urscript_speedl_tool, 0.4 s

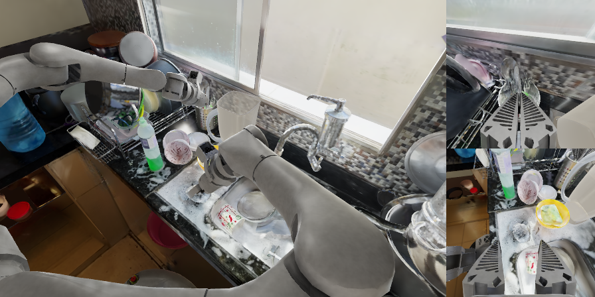R -62 687 499, -29 88 37, 79 1 61, 105. L -84 657 960, 23 67 70, 95 1 -32, 2. Camera 930, 0 71 71, 100 0 0

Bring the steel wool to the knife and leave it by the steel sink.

speedl(in_tool([0.000, 0.000, 0.000, 0.00, 0.00, 0.00]), a=5) # right
rq_move(30) # right
speedl(in_tool([-0.018, 0.000, 0.013, 0.00, 0.00, 0.00]), a=5) # left
rq_move(255) # left
